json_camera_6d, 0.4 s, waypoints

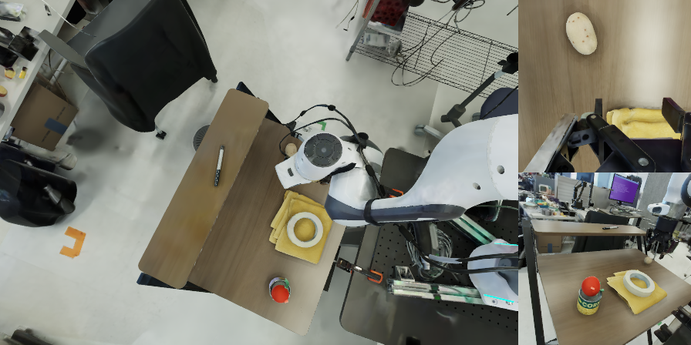R 139 7 862, 5 14 99, 92 38 -10, 70. Camera 949, 0 -22 -97
{"arm": {"position": [0.139, 0.007, 0.862], "rotation": [0.390, -0.914, 0.110, 0.920, 0.380, -0.100], "gripper": 0.070}}

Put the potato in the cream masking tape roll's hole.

{"arm": {"position": [0.114, -0.073, 0.916], "rotation": [0.041, -0.975, 0.217, 0.999, 0.039, -0.013], "gripper": 0.069}}
